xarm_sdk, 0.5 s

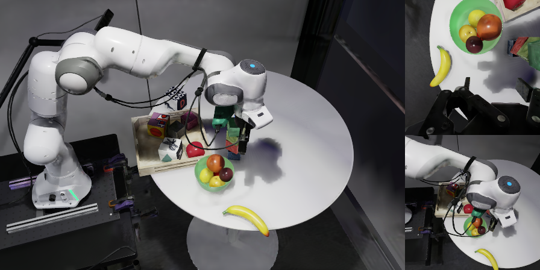R 633 -162 231, 0 0 -100, 46 89 0, 76. Camera 282 -898 1222, 17 63 -76, 96 -27 0
arm.set_servo_cartesian([632.6, -161.6, 231.5, 179.9, 0.2, 152.7])
arm.set_gripper_position(771)

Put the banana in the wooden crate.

arm.set_servo_cartesian([609.8, -286.6, 137.9, 179.9, -0.3, 138.7])
arm.set_gripper_position(766)
